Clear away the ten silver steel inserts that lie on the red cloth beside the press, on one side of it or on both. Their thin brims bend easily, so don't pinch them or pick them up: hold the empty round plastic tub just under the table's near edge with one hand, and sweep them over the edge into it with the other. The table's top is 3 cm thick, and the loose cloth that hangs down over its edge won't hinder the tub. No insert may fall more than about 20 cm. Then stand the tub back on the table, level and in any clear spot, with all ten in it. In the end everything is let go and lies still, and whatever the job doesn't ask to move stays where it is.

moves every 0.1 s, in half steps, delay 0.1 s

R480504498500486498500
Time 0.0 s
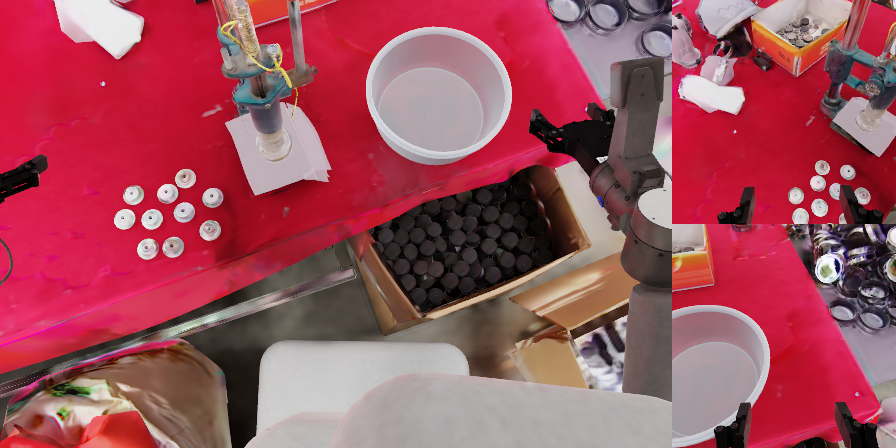C574 R578676342490556582599499513070e592672215 L409648315534558574591498460070e407648198

R462510497500470496500
R458516494501464494500
R460518495499466492500
R458518494499466492500
R456514496501464494500
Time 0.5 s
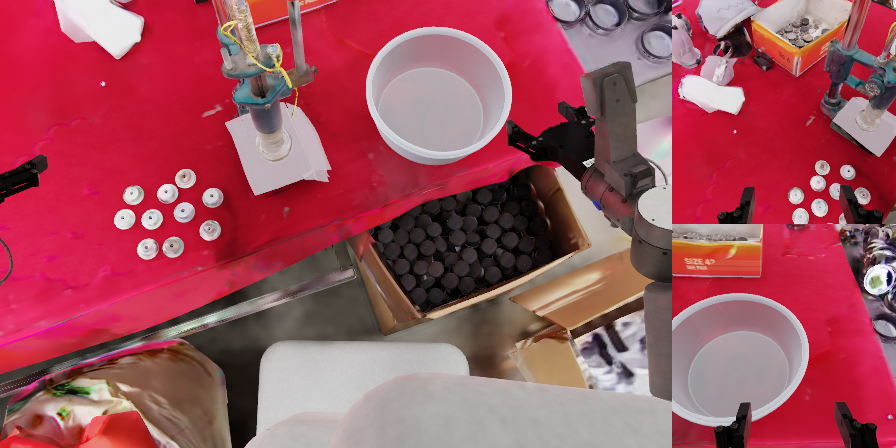C574 R568678341471556577593496538070e602668216 L409648315534558574591498460070e407648198

R458514496501464494500
R458514498501466492500
R458512498501466492500
R458512498501464494500
R460512499503464494500
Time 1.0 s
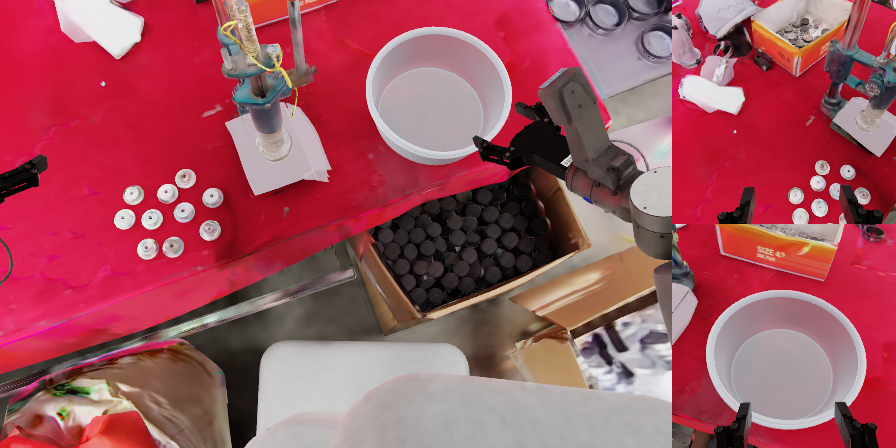C574 R554682339448558563573491568070e614662224 L409648315534558574591498460070e407648198

R460512501503466494500
R458514498501466492500
R460512501501466492500
R460510501503466494500
R460510503503466494500
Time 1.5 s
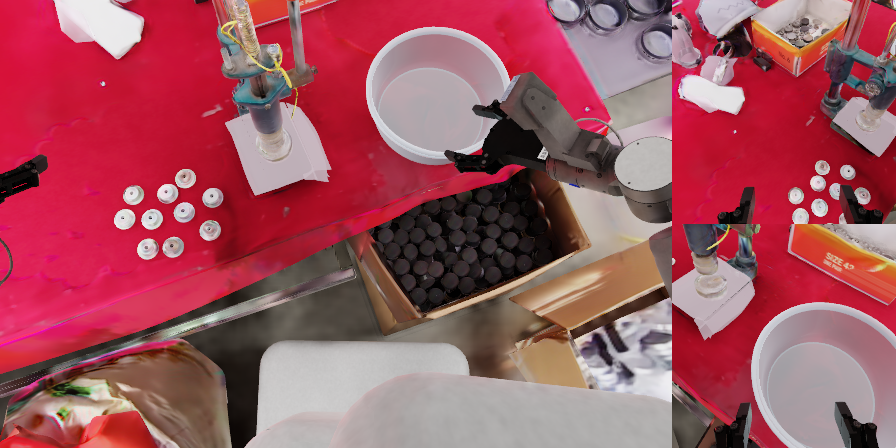C574 R544685338435560547551488585070e618658233 L409648315534558574591498460070e407648198

R464514501501468494500
R470512503501472494500
R474510504500478496500
R479510506502484498500
R486510505502486498500
